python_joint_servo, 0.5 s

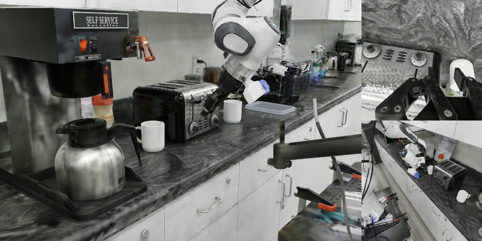R joints 47 16 -31 -127 155 183 -149, 552 93 135, 60 4 -80, -19 98 -10, 40. Camera -142 989 405, 65 -71 -26, -74 -67 0
arm.servo_j([0.825, 0.282, -0.539, -2.219, 2.698, 3.189, -2.597])
arm.gripper.move(0.040)

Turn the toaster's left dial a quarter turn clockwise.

arm.servo_j([1.316, 0.850, -0.990, -2.090, 2.877, 3.160, -2.497])
